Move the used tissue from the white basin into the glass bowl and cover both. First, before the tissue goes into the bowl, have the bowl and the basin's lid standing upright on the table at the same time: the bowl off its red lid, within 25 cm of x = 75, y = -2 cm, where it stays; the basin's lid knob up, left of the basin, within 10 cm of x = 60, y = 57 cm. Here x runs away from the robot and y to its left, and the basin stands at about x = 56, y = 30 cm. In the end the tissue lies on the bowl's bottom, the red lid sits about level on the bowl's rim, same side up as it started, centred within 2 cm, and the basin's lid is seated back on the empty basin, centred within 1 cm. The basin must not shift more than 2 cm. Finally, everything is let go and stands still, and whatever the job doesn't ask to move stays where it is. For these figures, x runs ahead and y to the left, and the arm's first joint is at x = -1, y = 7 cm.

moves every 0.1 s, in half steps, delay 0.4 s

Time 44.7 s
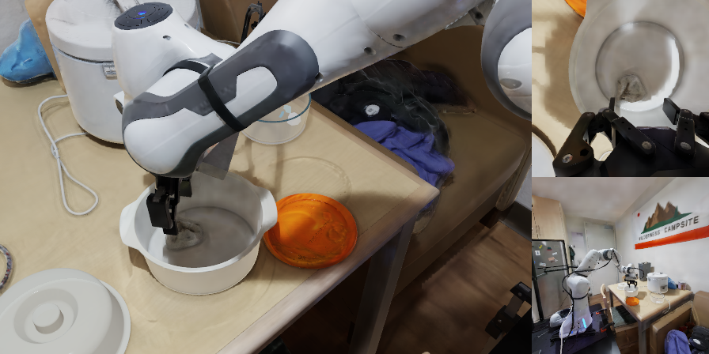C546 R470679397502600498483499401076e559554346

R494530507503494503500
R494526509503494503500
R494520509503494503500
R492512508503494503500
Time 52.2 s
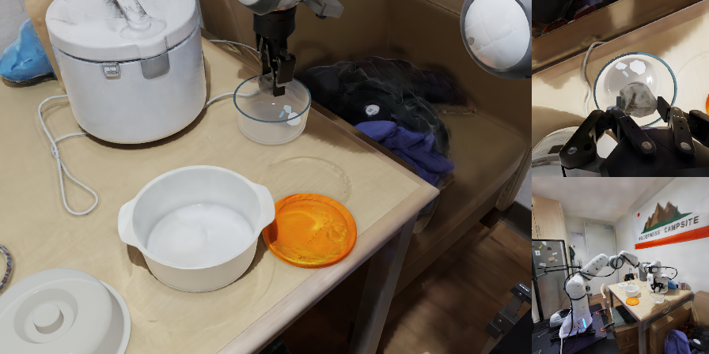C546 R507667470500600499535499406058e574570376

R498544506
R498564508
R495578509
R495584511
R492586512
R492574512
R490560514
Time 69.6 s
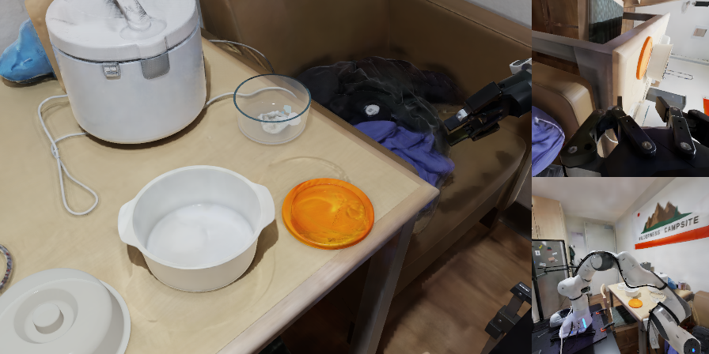C546 R585679446411537472469408476056e626565386

R503514497487504501500
R504514495489502501500
R503516490489502501500
R503516490491500502500
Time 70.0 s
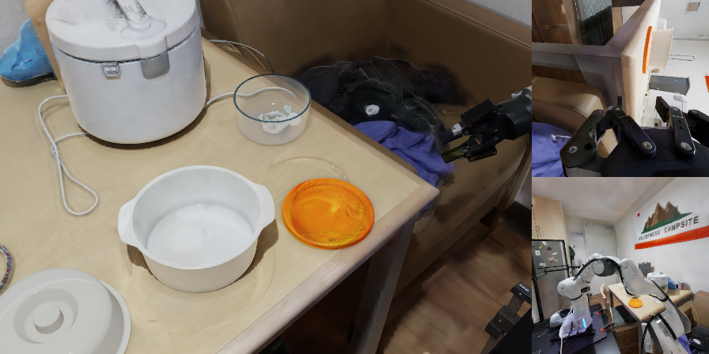C546 R584685446409532476470405487056e628570388

R505514491493500502500
R506512493
R504506495
R501500498
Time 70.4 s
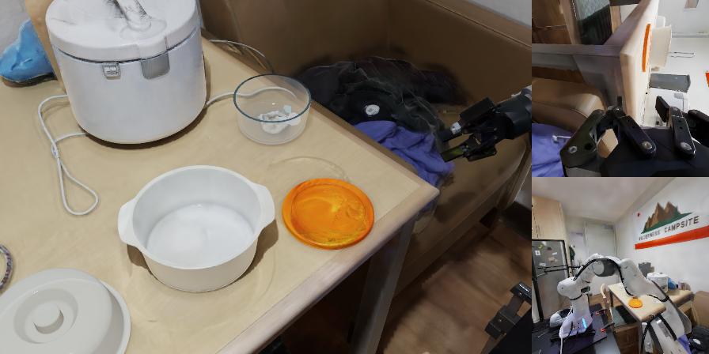C546 R584685446408531476470405491056e628571389

R498496499
R498494499
R499494498
R499496496
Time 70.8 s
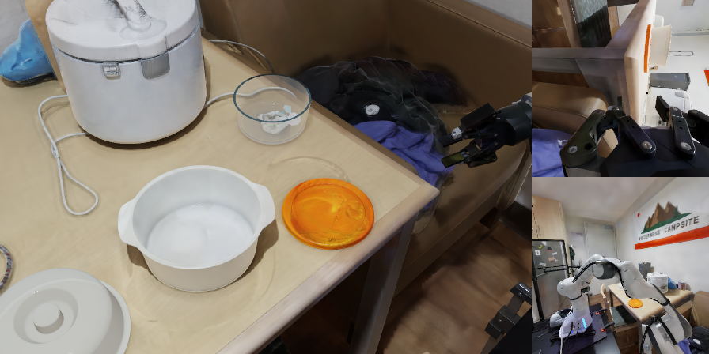C546 R585688445408530476471405493056e630573389

R499498496
R501498496
R501498496
hold
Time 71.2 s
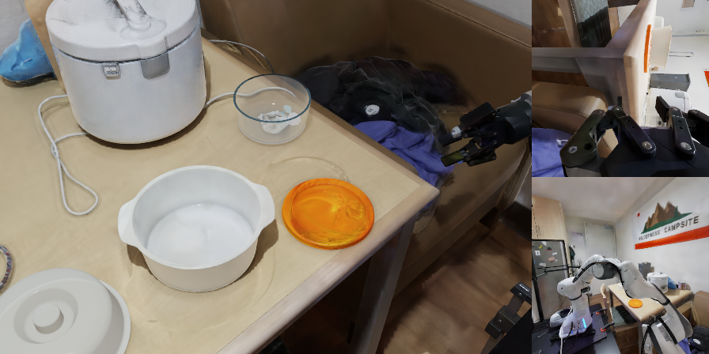C546 R585687446408530475471405492056e630573389

hold
R501470496
R499442496
R483408485504496499500
R468386475511490499500
R451400460527474499500
R438422448543458501500
R424454438555448505500
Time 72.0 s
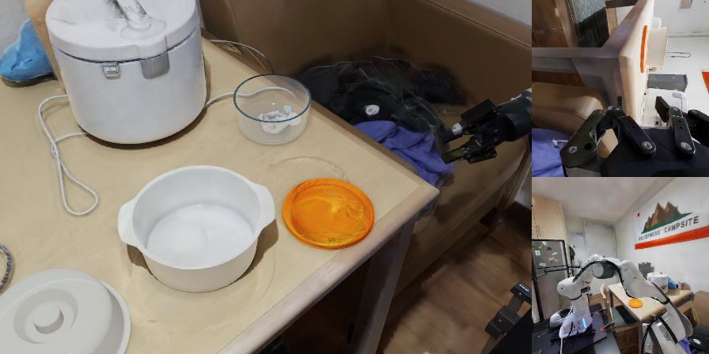C546 R584682446408529474472404492056e629570388

R415478431562442509500
R411496430563440511512
R411506430566440510512
R411508432568440510509
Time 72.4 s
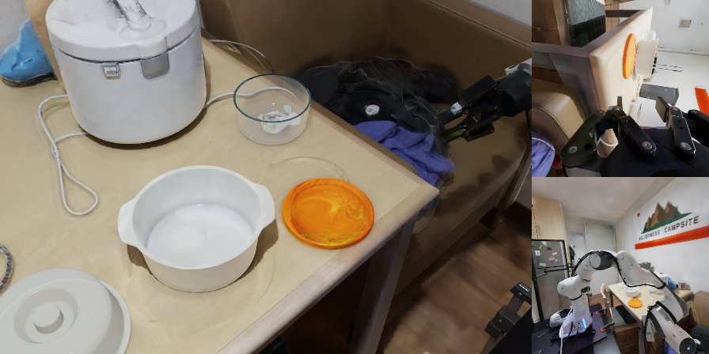C546 R577669441413533464476407473056e625560384

R412504435570440511500
R414500435570440511500
R416498436570440511500
R417498434570440511500
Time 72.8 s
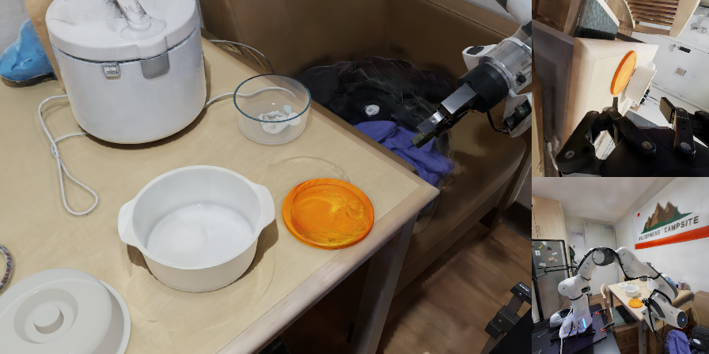C546 R564668431425541449495418443068e617555381

R418498434569440513500
R419498432569438513500
R421498433567438512500
R423498433567438512500
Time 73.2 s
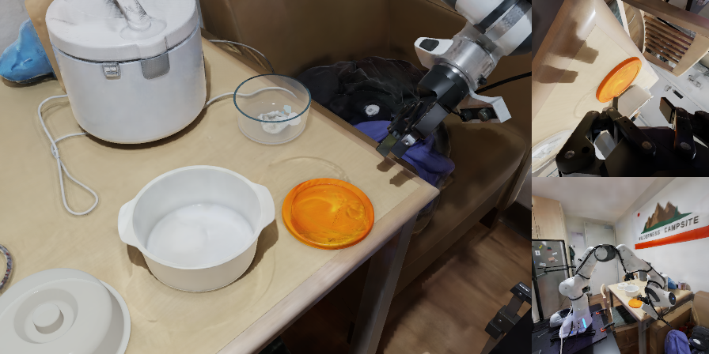C546 R548669421441557442523443421067e608548374

R422500435567438512500
R430508439567438512500
R437514441567438512500
R442536440549454509500
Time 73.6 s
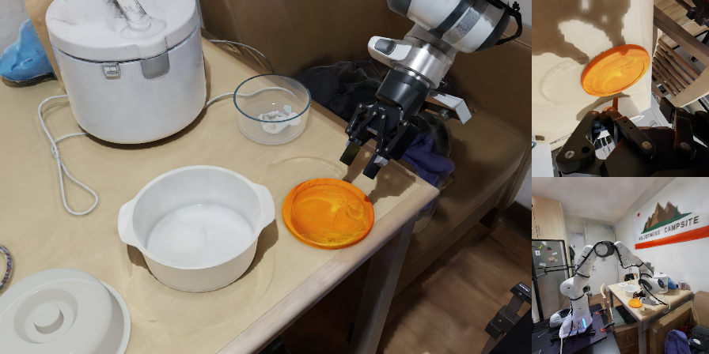C546 R536669413454569445547467418067e602543367

R446556440531470507500
R460566450517484505500
R469570462509492505500
R480552482507496506500
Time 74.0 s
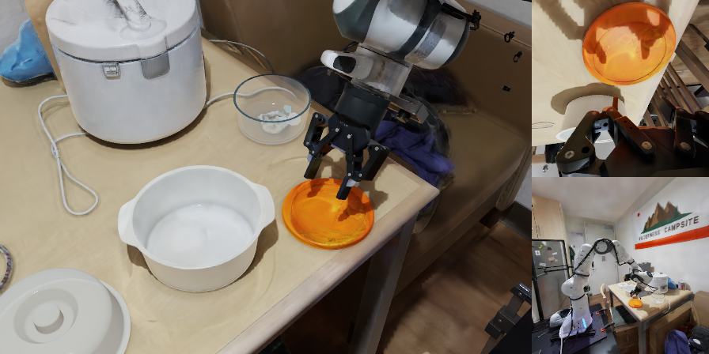C546 R523672404464582456571493430067e596538360

R485532496504500507500
R488514505504500507500
R490504508504500507500
R488500507504500507500
